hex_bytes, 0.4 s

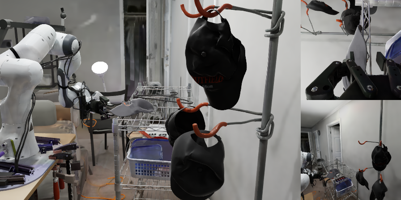R -208 420 1509, 70 -5 -72, 3 100 -4, 48. Camera 417, 0 23 97, 100 0 0

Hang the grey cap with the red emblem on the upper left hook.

80380B82580480A7FA749
